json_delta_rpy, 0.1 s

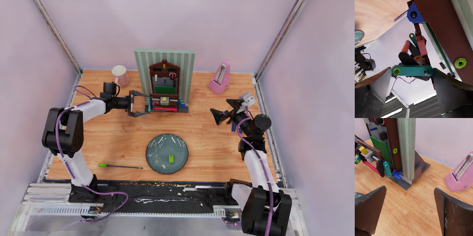R 335 -245 255, 80 59 4, 59 -80 0, 85. L 395 89 158, 24 -89 -40, 82 -3 57, 74. Camera -120 -49 917, 50 -1 -86, 1 -100 2

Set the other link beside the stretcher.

{"right": {"grip": 1.00}, "left": {"rotation": {"roll": -0.1, "pitch": 0.2, "yaw": 0.0}, "grip": 0.39}}
